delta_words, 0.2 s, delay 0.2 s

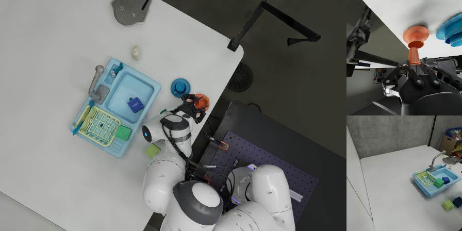R 143 1205 106, 69 61 39, -51 2 86, 41. Camera 1319, 1 100 4, 100 -1 0

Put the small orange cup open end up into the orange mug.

R left 7 down 2 away 3 tipaway 1 close 40
